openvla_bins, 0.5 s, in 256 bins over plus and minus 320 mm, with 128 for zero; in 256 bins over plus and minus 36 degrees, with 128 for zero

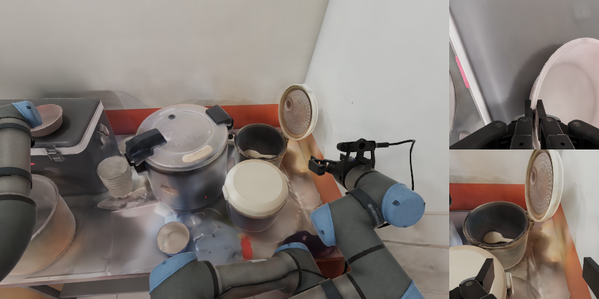R 317 25 728, -5 -28 96, 100 -7 3, 88. L -742 -66 857, -8 22 97, 24 -94 24, 5. Camera 999, 1 -68 -73

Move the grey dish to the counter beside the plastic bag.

128 128 128 128 128 128 255 128 117 116 128 128 128 0
